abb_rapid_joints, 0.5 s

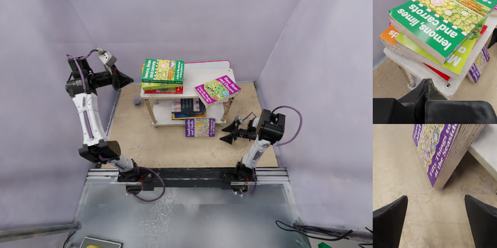R joints -22 113 47 -58 -81 -106, 255 -234 54, 29 95 -13, 89 -31 -33, 78. L joints 17 89 115 -59 68 31, 357 260 436, 58 -78 -23, -80 -60 1, 0. Camera -176 -3 952, 49 1 -87, 0 -100 -1
T_ROB_R: MoveAbsJ [-22.0,113.0,47.0,-58.1,-80.9,-105.7], vmax, fine, tool0;
T_ROB_R: g_MoveTo 78.2;
T_ROB_L: MoveAbsJ [17.4,88.7,114.5,-58.7,67.6,30.5], vmax, fine, tool0;
T_ROB_L: g_MoveTo 0.0;

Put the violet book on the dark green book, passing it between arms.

T_ROB_R: MoveAbsJ [-12.2,102.4,25.3,7.2,-81.3,-45.0], vmax, fine, tool0;
T_ROB_R: g_MoveTo 77.8;
